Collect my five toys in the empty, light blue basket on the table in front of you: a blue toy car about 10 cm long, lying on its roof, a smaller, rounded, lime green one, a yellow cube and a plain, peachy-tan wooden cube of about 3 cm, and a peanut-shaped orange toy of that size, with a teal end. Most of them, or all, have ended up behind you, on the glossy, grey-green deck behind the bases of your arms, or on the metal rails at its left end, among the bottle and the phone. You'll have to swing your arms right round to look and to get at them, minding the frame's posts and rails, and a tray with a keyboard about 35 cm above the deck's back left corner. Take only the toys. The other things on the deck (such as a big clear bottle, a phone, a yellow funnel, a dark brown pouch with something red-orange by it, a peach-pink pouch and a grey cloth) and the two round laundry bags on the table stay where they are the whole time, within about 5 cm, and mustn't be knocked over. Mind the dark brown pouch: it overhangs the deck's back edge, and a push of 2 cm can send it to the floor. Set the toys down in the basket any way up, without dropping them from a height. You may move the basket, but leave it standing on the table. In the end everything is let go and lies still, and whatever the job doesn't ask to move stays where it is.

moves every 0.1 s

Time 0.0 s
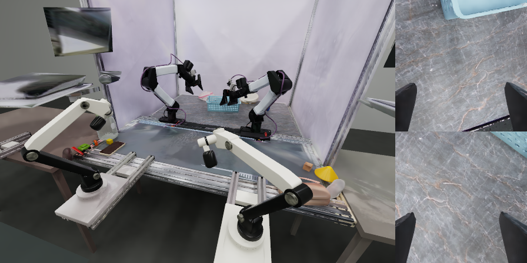C528 R550613577438547562577523560085 L500594599555567550583456467085

L494502499498499501471
L488504497497498502471
L475507494493496504479
L465509491490494505500
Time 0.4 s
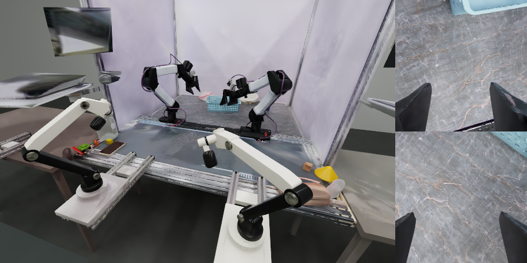C528 R550613577438547562577523560085 L496596599551570549586457472056

L457508488489492505500
L455506485488492504500
L455504482489492504500
L455503481489492504500
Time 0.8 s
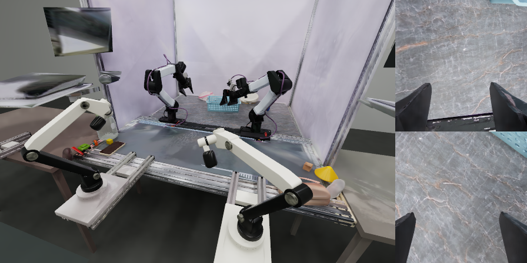C528 R550613577438547562577523560085 L481599597541578547591459490056

L457500479490492504500
L458498479491492504500
L460497479492492504500
L460497478493492504500
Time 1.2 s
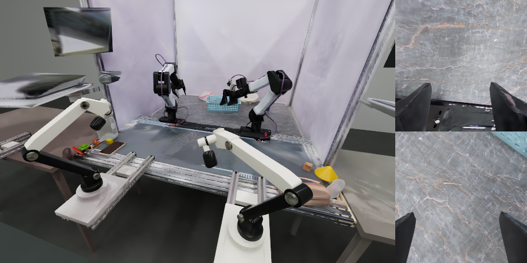C528 R550613577438547562577523560085 L466601592528585544593464510056

L461498477494491505500
L461497477495491506500
L463497477496492507500
L463497478496492508500
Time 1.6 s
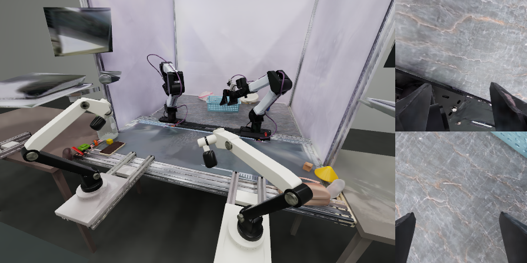C528 R550613577438547562577523560085 L451603586514590542591471530056

L463497479496492508500
L463497479496493508500
L462497478496492508500
L461497477496493509500
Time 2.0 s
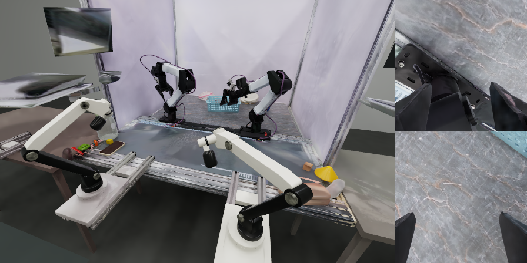C528 R550613577438547562577523560085 L438605580501593538586480547056

L462497475496493509500
L462496474496493509500
L463496471496493509500
L463496469496493510500
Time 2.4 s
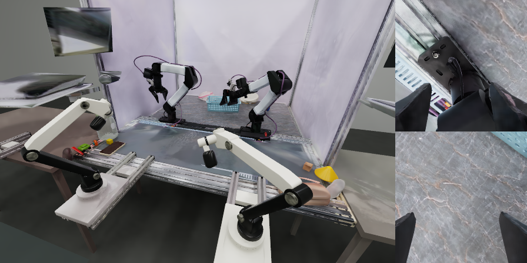C528 R550613577438547562577523560085 L428606571491594533578486561056

L464496467497493511500
L463496466497493512500
L463497464498493512500
L464497463499493512500
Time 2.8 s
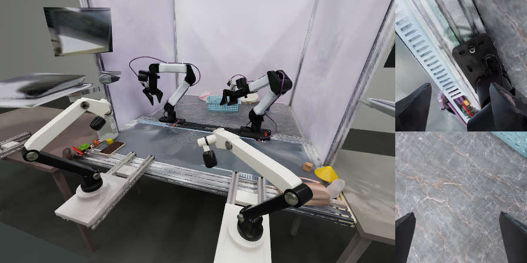C528 R550613577438547562577523560085 L419607559481594527569493572056

L466497462500494512500
L467497463501494513500
L468496463502495513500
L468496463502495514500
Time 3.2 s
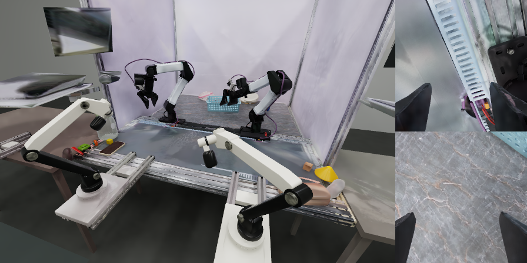C528 R550613577438547562577523560085 L412609547473593524559497581056

L468495461503495515500
L468493460503495516500
L468492458503495517500
L468490458503495518500
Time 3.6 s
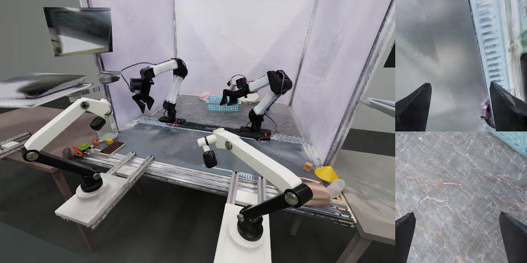C528 R550613577438547562577523560085 L407612534464590524550497587056

L469491457503495518500
L469490457504495518500
L469490456504495519500
L470489455504495519500
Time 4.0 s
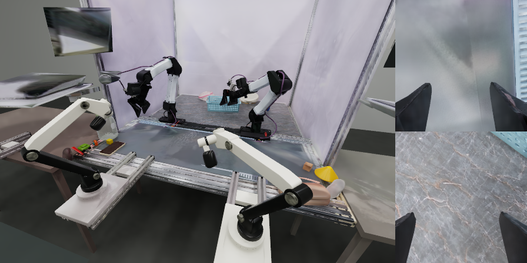C528 R550613577438547562577523560085 L401613521453585524542498591056

L471489455504495519500
L471489454504495519500
L471489454504495520500
L472489453504495520500
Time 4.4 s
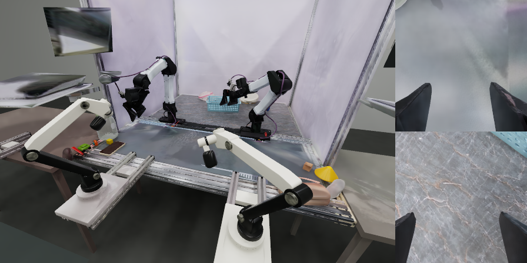C528 R550613577438547562577523560085 L396615507442578524535497594056

L473489453504494520500
L474488453504494520500
L475488453504494520500
L475487453504494520500
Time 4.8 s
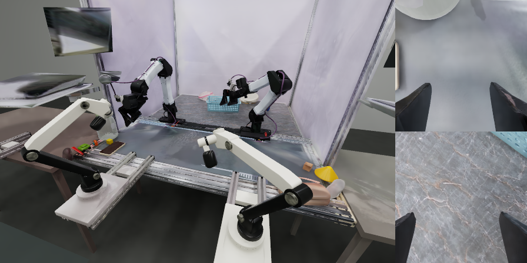C528 R550613577438547562577523560085 L391617493431569523528497596056

L476486451504494520500
L477485451505494520500
L478485451505494520500
L480485453504494520500
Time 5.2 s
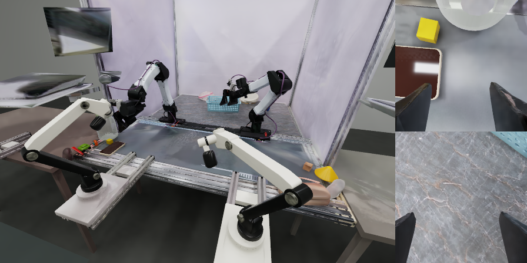C528 R550613577438547562577523560085 L386618478422559520523497597056

L484485467503496517500
L484484471501497516500
L485483474499498515500
L484484472498498514500
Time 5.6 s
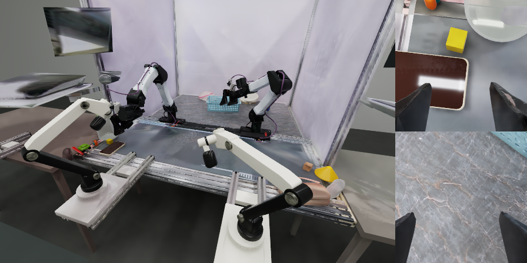C528 R550613577438547562577523560085 L383618471416551518520498598056

L487486474498498513500
L488489483501498510500
L489490491503499508500
L490490496504499507500
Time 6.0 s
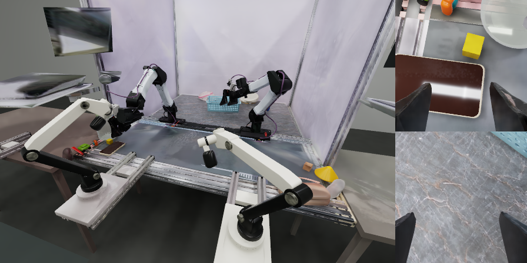C528 R550613577438547562577523560085 L381619467414548515517499599056

L489492499505500506500
L489493501505500506500
L488495504506501506500
L489495504506501506500
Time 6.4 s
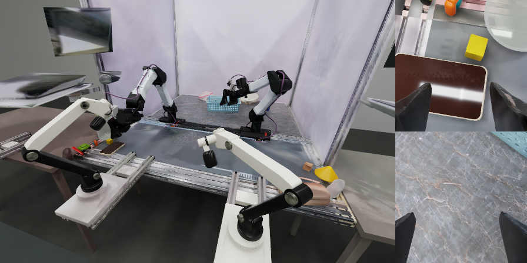C528 R550613577438547562577523560085 L380620466413547515515497599056

L490495505505501505500
L491494505505501505500
L492493505504502505500
L494493505504502505500
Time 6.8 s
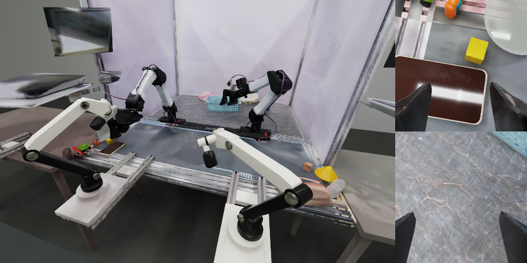C528 R550613577438547562577523560084 L379620466413547515515496599056

L494493505503502505500
L494493505503502505500
L494494504503502504500
L496495503502501503500
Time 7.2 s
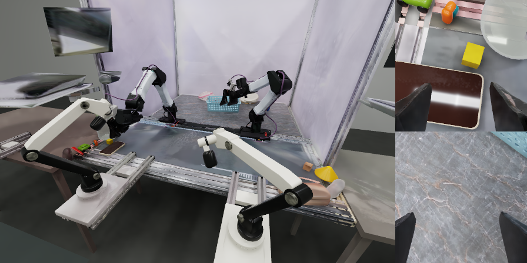C528 R550613577438547562577523560084 L378620467412544517516494599056

L497497501
L499497500
L500497499
L500498498
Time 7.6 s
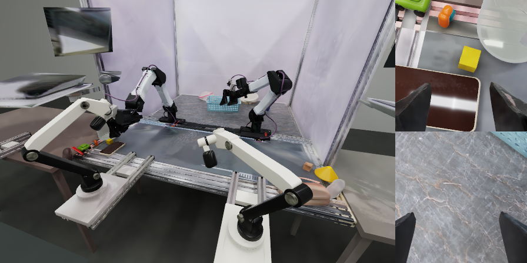C528 R550613577438547562577523560084 L378619467411542518516493598056

L500498498
L500498498
L500498498
L500498498
L500498498
L500498498
L500498498
L500498499
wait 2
L497504501500502499490
L493509503500505497490
L487518508500509495492
L485531515502512493500
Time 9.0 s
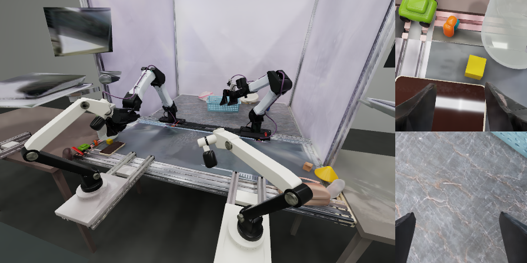C528 R550613577438547562577523560084 L374618466412542521521497598046

L486541520503514491500
L490543520503513491500
L496533514502510492500
L499527512501508493500
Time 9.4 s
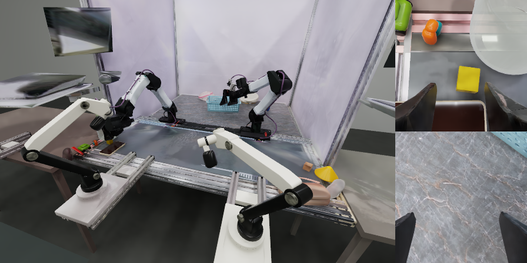C528 R550613577438547562577523560084 L368626471417546532533494594046

L500523510500507494500
L500523510500507494500
L501522510501505495500
L502522510502505495500
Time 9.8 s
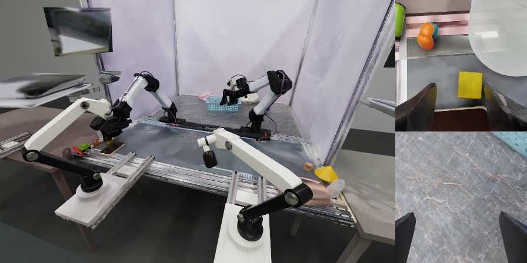C528 R550613577438547562577523560084 L366629472419548535538497593046

L503520509502504495500
L503521509502505495500
L503520509502504495500
L503520509502504495500
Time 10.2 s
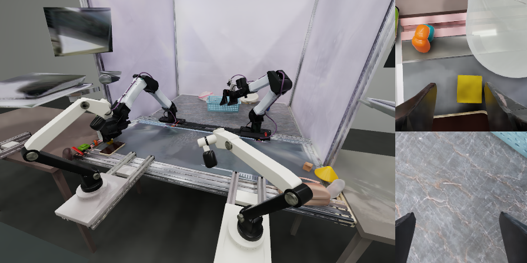C528 R550613577438547562577523560084 L365631472421549537541497591046

L503519509502504495500
L504517507502503495500
L505516507502502495500
L506515507503501495500
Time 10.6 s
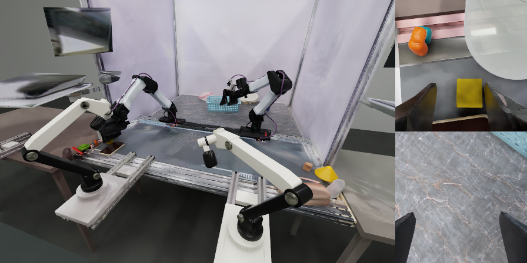C528 R550613577438547562577523560084 L364632473422549538543498590046

L507514507503501495500
L507514506503501495500
L507514507503501495500
L506513506503501496500
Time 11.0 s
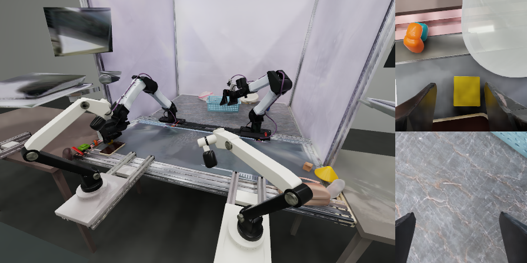C528 R550613577438547562577523560084 L365634473423551539543496590046

L504509505502501497500
L503505503
L501501502
hold
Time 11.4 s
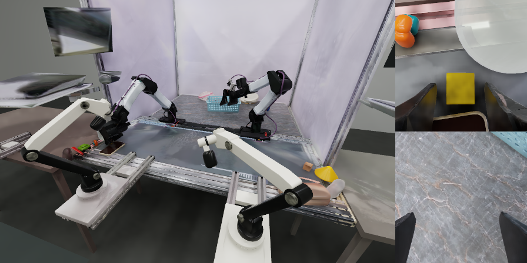C528 R550613577438547562577523560084 L366636475425552540544494590046

hold
hold
L500499500500500501460
L500499500500500501460
